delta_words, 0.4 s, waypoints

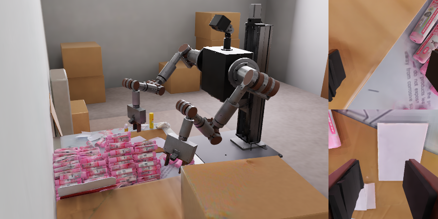R -171 771 1755, 0 100 0, -61 0 79, 36. L 45 756 1272, -28 96 -8, -82 -19 54, 72. Camera 869, 0 34 94, 100 0 0

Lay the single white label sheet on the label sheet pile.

R right 12 down 74 away 2 tipaway 0 close 1
